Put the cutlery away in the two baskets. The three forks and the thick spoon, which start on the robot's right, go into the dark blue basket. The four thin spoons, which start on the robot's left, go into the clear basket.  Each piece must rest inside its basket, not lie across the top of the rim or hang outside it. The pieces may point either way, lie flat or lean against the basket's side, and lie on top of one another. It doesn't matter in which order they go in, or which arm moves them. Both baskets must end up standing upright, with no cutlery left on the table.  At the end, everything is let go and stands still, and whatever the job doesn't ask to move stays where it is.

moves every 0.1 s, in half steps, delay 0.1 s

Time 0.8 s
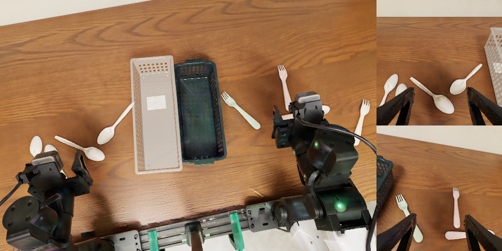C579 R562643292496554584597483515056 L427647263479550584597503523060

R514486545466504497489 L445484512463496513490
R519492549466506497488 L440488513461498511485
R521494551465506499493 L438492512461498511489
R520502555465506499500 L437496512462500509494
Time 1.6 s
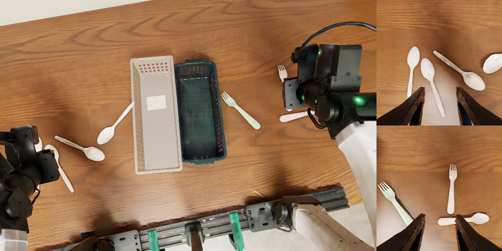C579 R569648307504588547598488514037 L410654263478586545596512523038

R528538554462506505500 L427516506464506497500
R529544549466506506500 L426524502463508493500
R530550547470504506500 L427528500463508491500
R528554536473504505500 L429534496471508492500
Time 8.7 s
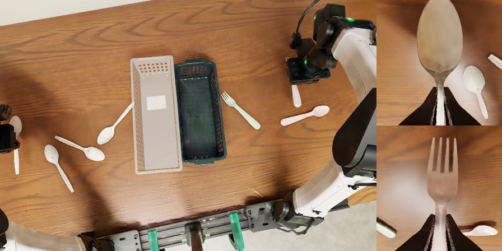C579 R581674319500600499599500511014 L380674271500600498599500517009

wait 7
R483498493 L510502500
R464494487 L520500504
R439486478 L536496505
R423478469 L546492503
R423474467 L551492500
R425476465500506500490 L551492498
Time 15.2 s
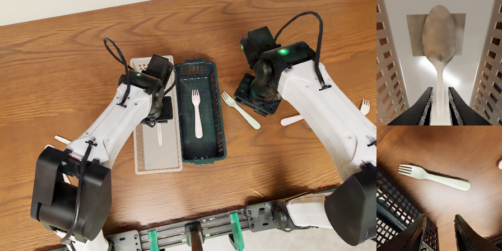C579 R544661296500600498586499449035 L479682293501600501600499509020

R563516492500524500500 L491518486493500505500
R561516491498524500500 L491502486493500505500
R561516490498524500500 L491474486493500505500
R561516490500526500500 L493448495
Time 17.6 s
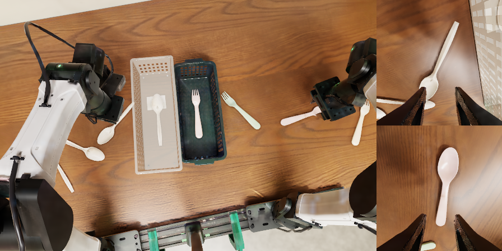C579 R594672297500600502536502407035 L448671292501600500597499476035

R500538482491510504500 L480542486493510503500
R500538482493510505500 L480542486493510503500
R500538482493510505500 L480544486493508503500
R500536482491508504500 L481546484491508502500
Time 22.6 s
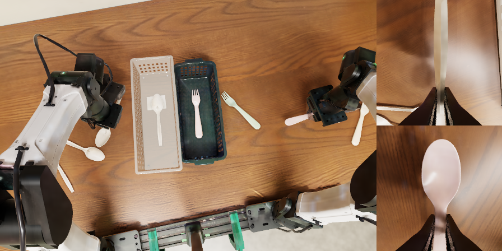C579 R593678293497600495528496404014 L444678289498600495595500470009

R500468518509496496490 L506466513509498498492
R500468518509496496490 L506466513509496498492
R502472519509498496490 L506470513509498498492
R504480511507498497490 L504478511509498498492
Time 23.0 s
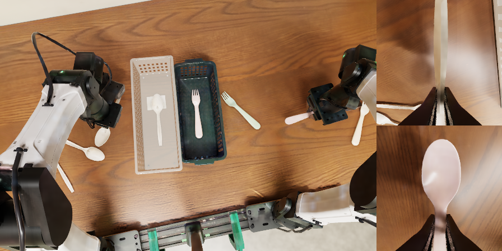C579 R592676295498600497529498404014 L444676290498600496596500470009

R501492504 L505488505
R502498500 L504498501
hold
hold
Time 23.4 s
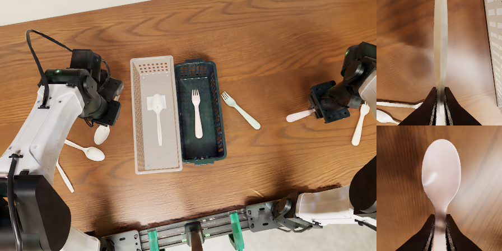C579 R592675296499600499529500404014 L444674291499600499596501471009

hold
hold
R488498498500494500490 L511488498498494500492
R476494497500488500490 L521476498498488500492
R462490497500480500490 L536460505500482500492
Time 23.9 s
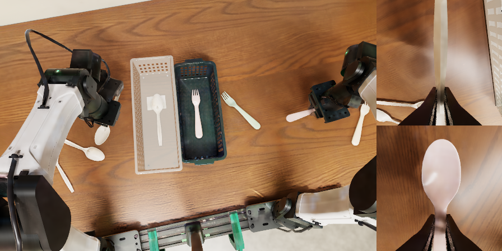C579 R592674296499600499530500405014 L444673290500600497596500473009

R454490493500474500490 L547452509504478501492
R449492490498470500490 L559450511504476501492
R446494485498470500490 L561450510504472501492
R445498481496470501490 L565458511504470501492
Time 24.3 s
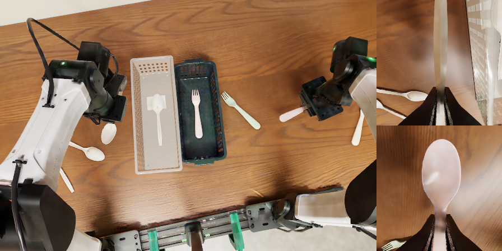C579 R585671297499600501541501409014 L450667290499600496598500482009

R445500479494470501490 L570466508502470498492
R445500479494468501490 L572480506502470500492
R445500481494468499490 L574492506500468500492
R447498481496468499490 L573516504498472500492
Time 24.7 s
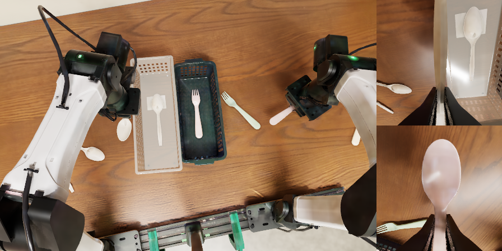C579 R575668297499600501557501418014 L462659292500600500600500497009

R449498482496470499490 L571540504496476501492
R450498482496470499490 L559572499491484502492
R450498484496470499490 L548590503493490503492
R450496486496470499490 L529604496491494502492
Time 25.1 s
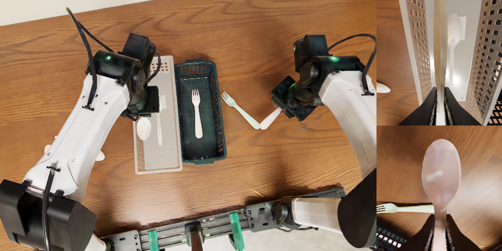C579 R565667295499600500570501429014 L473662293501600502600499507009

R449492490498470498490 L517616485487496506492
R450488496500470498490 L508614481487500506492
R449486498502468498490 L504606478487502506492
R451486499502470498490 L502588478489502506492
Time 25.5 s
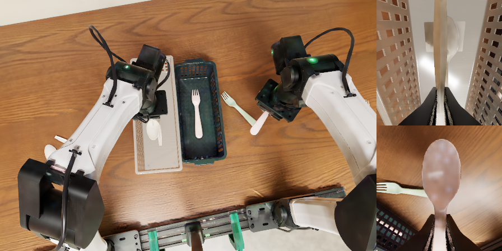C579 R556665293499600498581500442014 L476675294502600502600498509009

R449486498502470498490 L502574480489502506492
R449486500502470498490 L502558480491502504514
R449490498500468500490 L500548482491502504511
R451494499498468498490 L500540480491502504508
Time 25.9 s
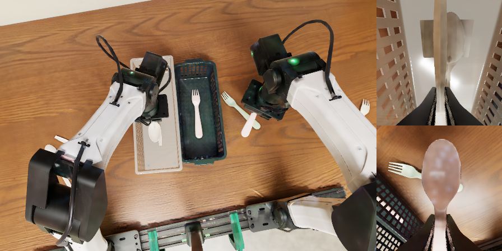C579 R546662293499600500590501456014 L476681294501600501600498510016

R449498498498468498490 L501536482491502504500
R447504498496470497490 L501520482491502504500
R450508496494470497490 L501504482491504504500
R450512496495470495490 L501476484491504504500
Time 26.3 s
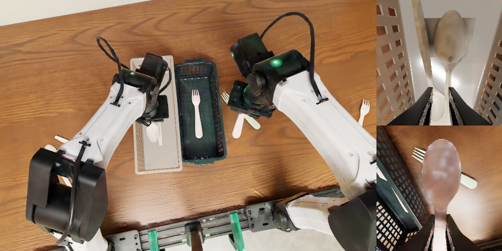C579 R537659293498600502596502472014 L476681294501600501600499510020

R450512496495468495490 L502448492495502503500
R448514496495468495490 L506424509502498500500
R450514496495468495490 L510410512506494499500
R448518496495468495490 L502406511508492500500
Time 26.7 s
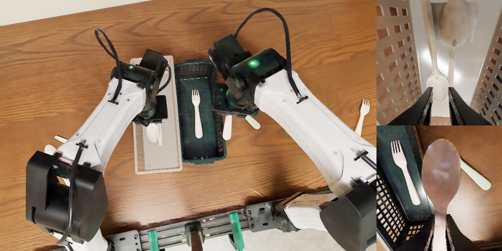C579 R529658292498600502599502486014 L475677291499600494599502510020

R447522498495468495490 L495406507511490498500
R448536496495474495490 L476428497511490498512
R448548496495480495490 L459448490508490500512
R456568495495488495490 L447470481504488501511
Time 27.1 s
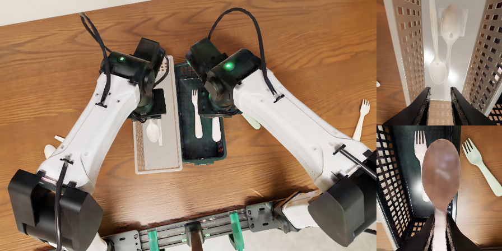C579 R518659291498600501600502504014 L474663291500600497599500514028

R459580500497494495490 L437488469500488502506
R476596497495498493490 L437498467498490502500
R494610489492502490490 L441498468500492502500
R507612483488504489490 L442496472502494500500
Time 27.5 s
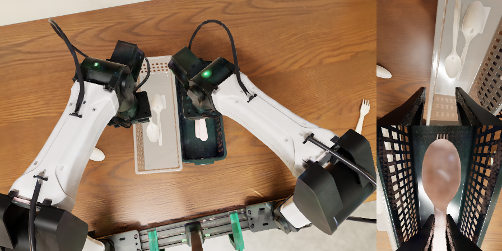C579 R510666293496600503599504510014 L466661287500600496598501521036

R514604482490504490490 L444496475502496500500
R514586482492502490490 L444498475502496500500
R516572481490502490490 L446502475502498500500
R516556483491502492514 L446504475502498500500
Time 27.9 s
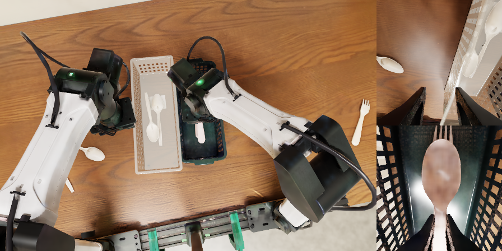C579 R510679293497600502600503509014 L456661282500600496596501528036

R514546482491502492511 L446506475502498500500
R516538483491502492508 L444508475502498502500
R514536482491502492500 L446508473502498502500
R514520482491502492500 L446508473502498502500
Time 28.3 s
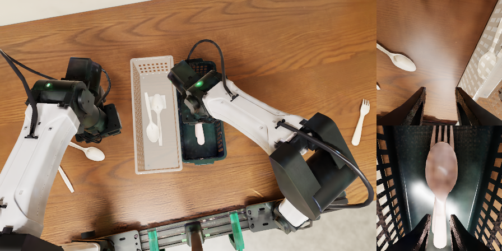C579 R510681293497600502600502509024 L448662278501600496594500533036

R513504484491502492500 L444508473502498500500
R511474488495502495500 L444510473502498502500
R503446494 L444510473502498502500
R495420507504492503500 L446510473500498502500
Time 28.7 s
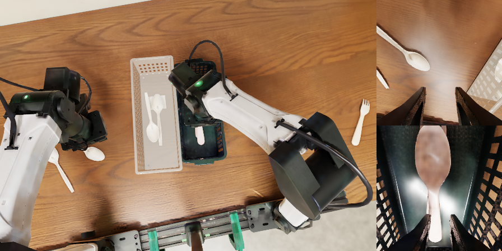C579 R512681290501600498600499509024 L440663274501600497593500538036

R489402512507484505500 L444510473500498502500
R497400516509474508500 L446510473502500502500
R509408514507468507500 L447510471502500502500
R536434515507466505510 L447510471502500502500
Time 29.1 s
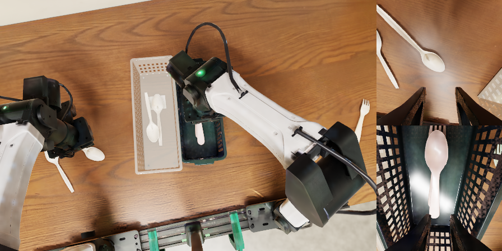C579 R512669290503600496599498514024 L432665271502600497590500543036

R557456519507466505510 L445512471500500502500
R576474519504466503507 L447512471500500502500
R586490509500466500500 L447512471500500502500
R587502503498464500500 L447510471502500502500
